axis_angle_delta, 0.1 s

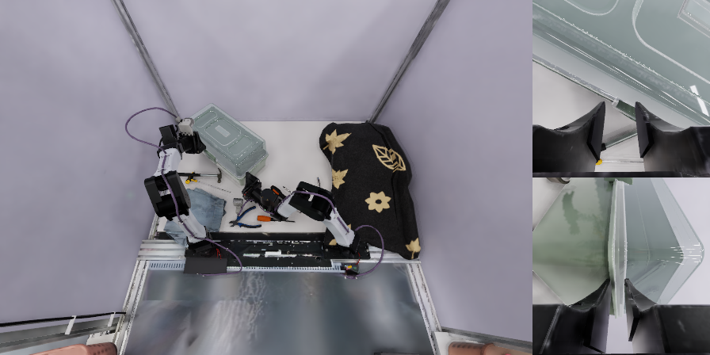R 325 140 109, 69 73 0, 0 0 100, 18. L 465 375 164, 77 -32 -56, -25 -95 20, 36. Camera -177 29 982, 49 2 -87, 1 -100 -2

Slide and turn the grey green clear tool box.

right position: 0.2 0.2 0.2; rotation: -0.62 0.61 0.49 0.8; gripper: 0.0
left position: 0.0 0.0 0.3; rotation: 0.30 -0.89 0.34 0.3; gripper: 3.5
